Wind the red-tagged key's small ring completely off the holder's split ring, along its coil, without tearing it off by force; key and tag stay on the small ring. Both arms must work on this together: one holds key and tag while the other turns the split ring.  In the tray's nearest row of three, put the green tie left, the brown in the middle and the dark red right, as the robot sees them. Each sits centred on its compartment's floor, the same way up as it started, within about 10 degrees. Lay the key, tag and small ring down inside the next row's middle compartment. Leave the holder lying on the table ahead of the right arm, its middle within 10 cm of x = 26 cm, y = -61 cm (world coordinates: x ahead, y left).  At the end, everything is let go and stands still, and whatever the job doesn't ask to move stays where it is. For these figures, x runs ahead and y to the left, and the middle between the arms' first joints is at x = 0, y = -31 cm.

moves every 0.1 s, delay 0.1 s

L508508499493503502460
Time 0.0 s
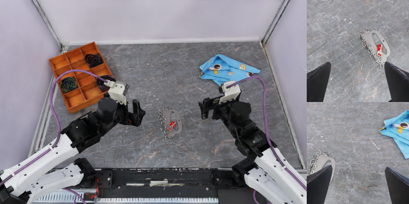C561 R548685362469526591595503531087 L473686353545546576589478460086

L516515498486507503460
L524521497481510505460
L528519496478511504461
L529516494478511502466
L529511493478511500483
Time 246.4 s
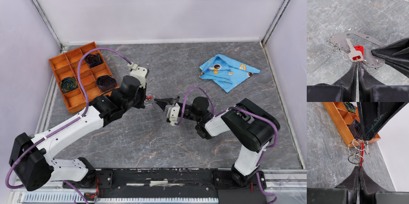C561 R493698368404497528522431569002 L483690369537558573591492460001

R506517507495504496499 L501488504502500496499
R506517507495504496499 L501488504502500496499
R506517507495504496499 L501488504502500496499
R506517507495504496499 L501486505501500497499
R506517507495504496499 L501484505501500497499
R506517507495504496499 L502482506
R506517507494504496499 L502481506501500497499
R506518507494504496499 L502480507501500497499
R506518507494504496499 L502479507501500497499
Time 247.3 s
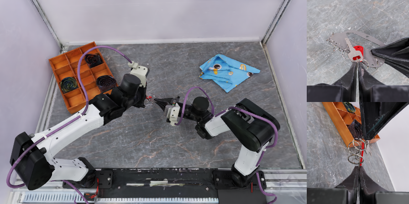C561 R493697368404496528522430568002 L483689369536560571591492460001

R506518507494504496499 L502478507501499496499
R506519507494504496499 L501477507502499496499
R506520507493504495499 L501479507502499496499
R506521507493504495499 L501480507503499495499
R506522507492504495499 L501481508503499495499
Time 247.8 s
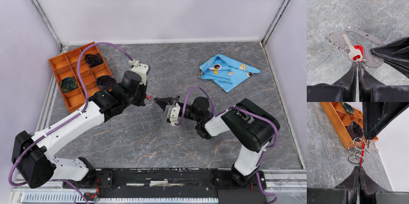C561 R493696368404495527523430567002 L483688369536562570591492460001

R506522507492504495499 L502481508504499495499
R506522507492504495499 L502481508504499495499
R506522507492504495499 L502481508504499495499
R506522507492504495499 L502481508504499495499
R506522507492504495499 L502481508504499495499
R506523506492504495499 L502479509504499495499
R506523506492504495499 L503477510504499495499
R505524505492504495499 L503476511505499495499
R505525505492504495499 L504474512505499494499
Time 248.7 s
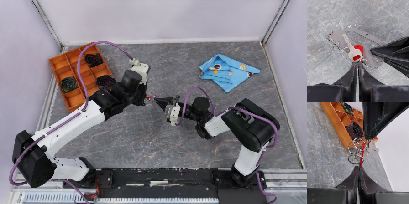C561 R493696368404495528523429567002 L483687369536563569591492460002

R505527504492504494499 L503474512506499494499
R505528503492503494499 L504473513506499494499
R504529502491503494499 L504472514506499494499
R504530501491503494499 L504470514506499494499
R504531501491503494499 L504469515507499494499
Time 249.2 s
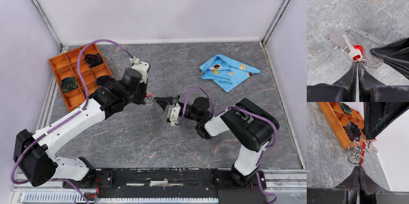C561 R493696369404494529525429566002 L483686370535564569591492460002

R504532499491502493499 L504468515507499494499
R503533499490502493499 L504470514508499494499
R503534498489502493499 L504471513508499493499
R503534498489502492499 L503472513508499493499
R503534498489502492499 L503472513508499493499
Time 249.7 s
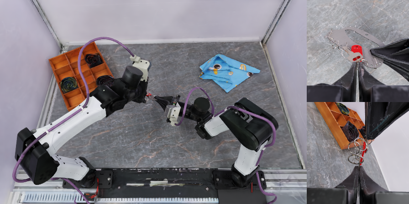C561 R493695369405492529526428564002 L483686371535564568591492460001

R503534498489501492499 L503472513508499493499
R503535498489501492499 L503472513508499493499
R503535498489501492499 L504472513508499493499
R503535498489501492499 L504472513508499493499
R503534498489501492499 L502472514507502490499
R503534498489501492499 L501472515506504488499
R503534498489501492499 L500473516505507485499
R503535498489501492499 L499473517506508485499
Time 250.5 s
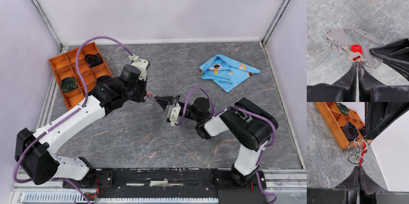C561 R493695369405492530526428564002 L483686371539565565590487459001

R503535498489501492499 L498473517507509485499
R503535498489501492499 L497473518509509485499
R503535498489501492499 L496473518510509485499
R503534497489501492499 L495472519510509485499
R503533497489501492499 L496471519512506489499
